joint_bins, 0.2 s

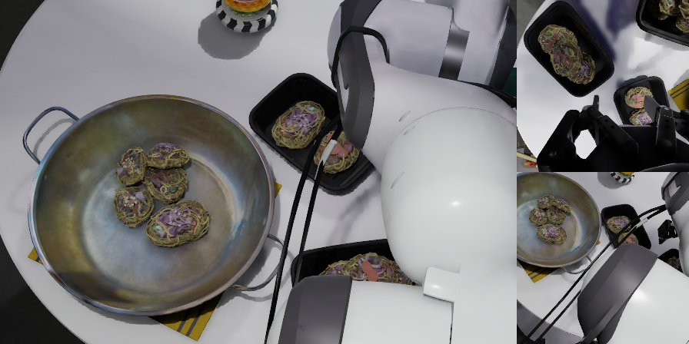R joints -42 39 -3 -85 3 125 -37, 516 -504 166, 2 -1 -100, 14 99 -1, 71. Camera 141 -13 1105, 40 -25 -88, -53 -85 0

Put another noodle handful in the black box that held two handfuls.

137 126 125 124 129 130 145 204
